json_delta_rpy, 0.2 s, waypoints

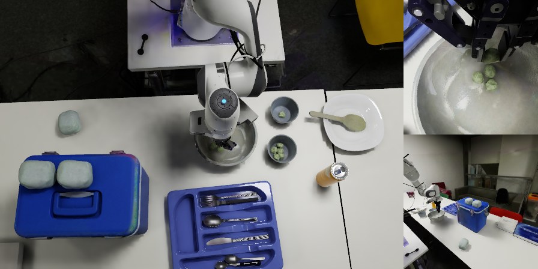R 478 48 112, 0 0 -100, -72 -70 0, 25. Camera 789 0 1248, -28 0 -96, 1 100 -1

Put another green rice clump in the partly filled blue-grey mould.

{"arm": {"position": {"x": -7.0, "y": -0.7, "z": 3.9}, "rotation": {"roll": 0.0, "pitch": 0.6, "yaw": 0.0}}}
